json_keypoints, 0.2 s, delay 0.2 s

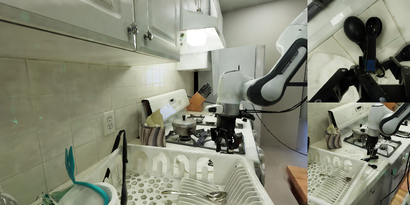R 388 -145 49, 4 7 -100, -80 60 1, 48. Camera 366 525 373, 46 -87 -16, -89 -46 -4
{"arm": {"points": [382.3, -153.5, 168.7, 414.9, -165.3, 48.9, 360.3, -124.3, 49.4]}}

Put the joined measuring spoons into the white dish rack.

{"arm": {"points": [388.6, -154.1, 150.6, 421.0, -167.2, 30.8, 366.3, -126.3, 31.0]}}
